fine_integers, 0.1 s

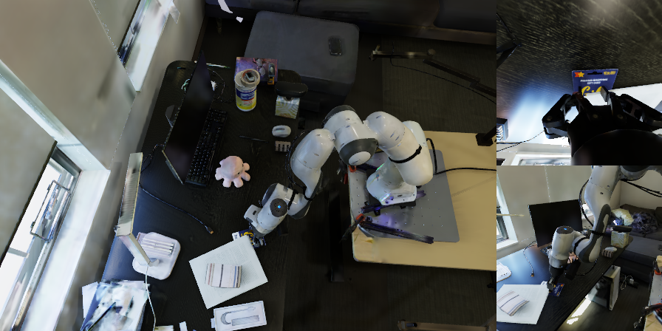R 587 255 14, 29 10 -95, -31 95 1, 49. Camera 558 627 1514, 4 -44 -90, -100 -6 -1
58693,25538,1368,-4363,28017,774,4935

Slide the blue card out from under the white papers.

54541,24665,1182,-3091,28671,454,4967
